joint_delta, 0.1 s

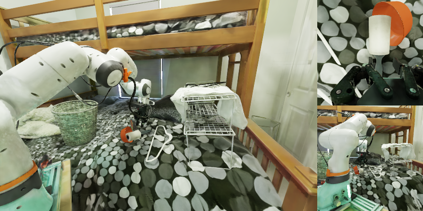R joints 7 55 33 -76 -24 108 26, 560 340 99, -29 -10 -95, -28 96 -1, 52. Camera 205 -492 523, 52 81 -29, 83 -55 -4

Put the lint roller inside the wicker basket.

R553629468666498455457499
